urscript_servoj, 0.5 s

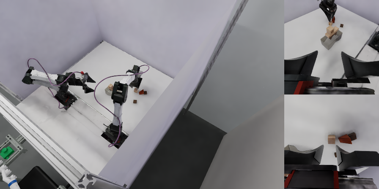R joints 19 121 95 -47 0 3, 421 -162 66, 29 10 -95, 28 -96 -1, 46. L joints -55 36 14 6 -7 -2, 180 89 156, 65 -71 -26, -73 -68 1, 90. Camera -210 -711 1301, 42 31 -85, 59 -81 0
servoj([0.3255, 2.1114, 1.6660, -0.8168, 0.0026, 0.0443]) # right
rq_move(125) # right
servoj([-0.9575, 0.6296, 0.2505, 0.1113, -0.1223, -0.0422]) # left
rq_move(2) # left

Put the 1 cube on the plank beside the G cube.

servoj([0.3230, 2.0990, 1.6493, -0.7944, 0.0160, 0.0523]) # right
rq_move(127) # right
rq_move(0) # left
